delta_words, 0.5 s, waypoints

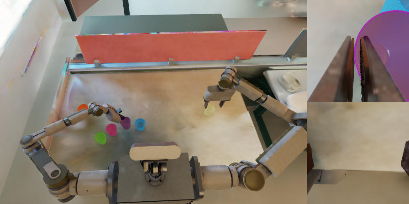R 361 933 580, 1 100 0, 100 -1 8, 84. L -222 1219 647, 49 86 17, 53 -14 -84, 5. Camera 1335, 0 84 54, 100 -1 0

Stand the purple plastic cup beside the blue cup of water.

R right 0 tipaway 0 L left 1 down 27 near 1 tipnear 1 cw 1 close 5
